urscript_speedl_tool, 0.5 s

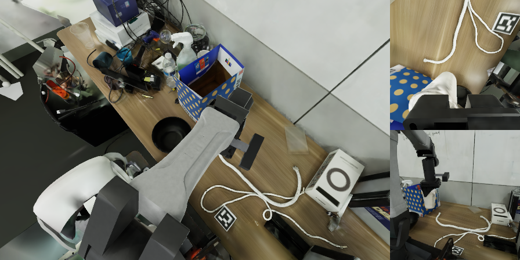R 35 541 209, 6 99 10, -49 12 -86, 4. Camera 784, 0 91 41, 100 0 0

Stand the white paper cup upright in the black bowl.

speedl(in_tool([-0.253, 0.026, 0.034, 0.09, -0.06, -0.52]), a=5)
rq_move(248)
